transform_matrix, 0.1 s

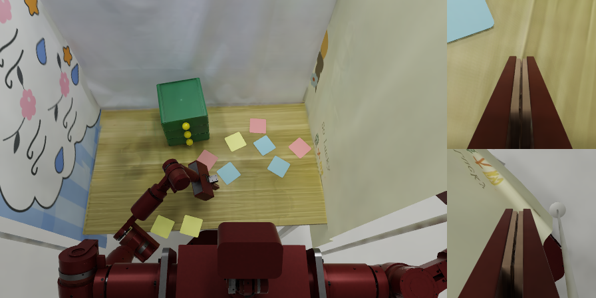R 264 -483 489, 29 1 -96, -65 -73 -21, 0. L 367 70 57, -1 -53 -85, -96 -23 16, 0. Camera -1 53 1313, 40 -1 -92, 0 -100 1
right matrix: 0.700 -0.654 0.287 0.264 -0.686 -0.727 0.014 -0.483 0.200 -0.207 -0.958 0.489; gripper: 0.000
left matrix: 0.280 -0.960 -0.008 0.367 -0.813 -0.232 -0.535 0.070 0.511 0.156 -0.845 0.057; gripper: 0.000

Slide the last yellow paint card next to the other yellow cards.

right matrix: 0.701 -0.654 0.286 0.264 -0.685 -0.728 0.015 -0.483 0.198 -0.206 -0.958 0.490
left matrix: 0.339 -0.939 0.058 0.388 -0.804 -0.321 -0.501 0.047 0.489 0.123 -0.864 0.053
